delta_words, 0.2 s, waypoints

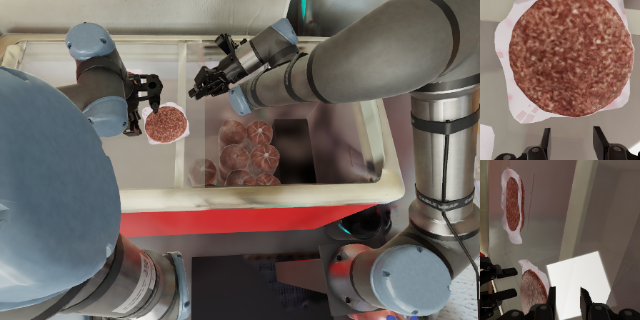R -80 718 479, -79 54 -29, 51 84 19, 26. L -236 714 369, 0 100 0, 17 0 -99, 45. Camera 722, 7 93 36, 100 -7 0

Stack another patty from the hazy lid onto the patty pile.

R near 1 tipaway 0 close 1 L right 11 down 6 away 2 tipaway 0 close 1
